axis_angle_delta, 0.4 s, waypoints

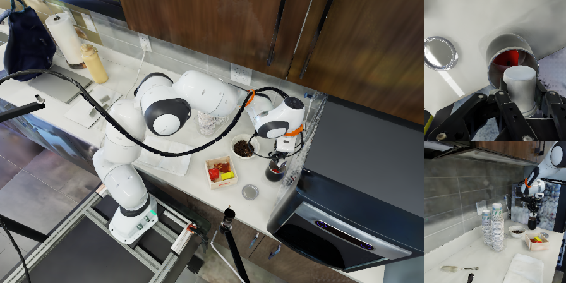R 489 -423 163, -3 -10 -99, 91 -41 2, 35. Camera -139 -475 1106, 47 31 -82, 56 -83 0

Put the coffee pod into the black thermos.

position: 0.0 0.3 -3.6; rotation: 0.47 -0.61 -0.64 0.1; gripper: 0.0
